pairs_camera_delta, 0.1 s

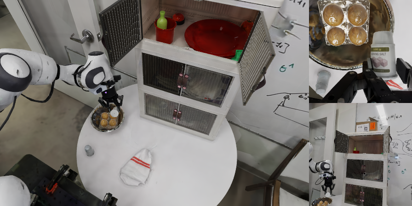R -219 42 1143, 11 78 62, 99 -8 -7, 42. Camera 1100, 0 -60 -80

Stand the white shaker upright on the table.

position x=-1 y=+16 z=-30 rotation rx=+0.5 ry=-7.2 rz=-3.1 grip=-40
